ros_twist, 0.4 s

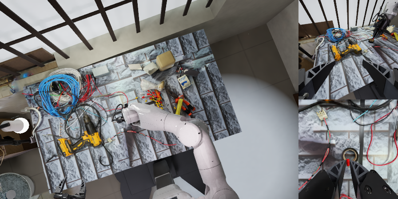R 454 51 53, 0 20 -98, 100 -4 -1, 9. L 252 419 189, 74 -29 -61, -38 -92 -2, 90. Camera 401 -48 1464, 8 -3 -100, -35 -94 0

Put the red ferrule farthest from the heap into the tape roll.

right_twist: {linear: {x: 0.011, y: 0.039, z: -0.049}, angular: {x: 0.00, y: 0.00, z: -0.01}}
right_gripper: {position: 0.005}
left_twist: {linear: {x: 0.000, y: 0.000, z: 0.000}, angular: {x: 0.00, y: 0.00, z: 0.00}}
left_gripper: {position: 0.090}
